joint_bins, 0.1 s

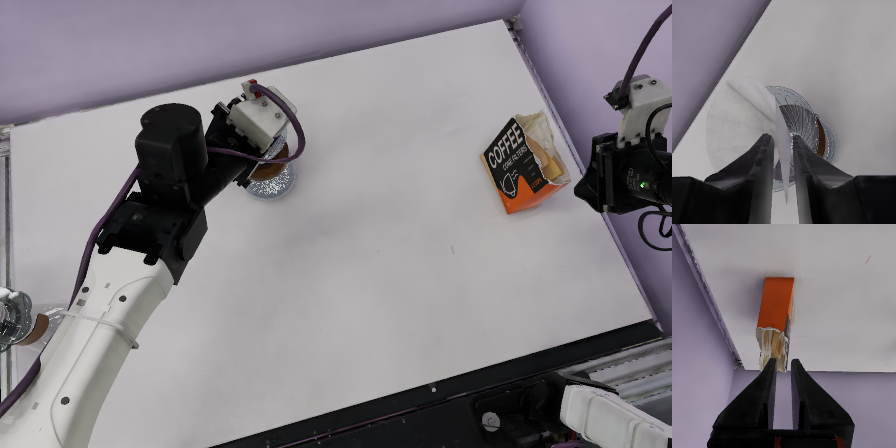R joints -27 76 74 -56 -17 -24, 290 -413 215, 60 2 -80, -4 100 0, 13. L joints -28 107 90 -8 15 28, 481 25 231, 66 -63 -41, -75 -57 -34, 13. Camera 138 -3 781, 31 -8 -95, -25 -97 0

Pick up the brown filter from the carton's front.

128 128 128 128 128 128 39 125 123 130 121 126 118 35
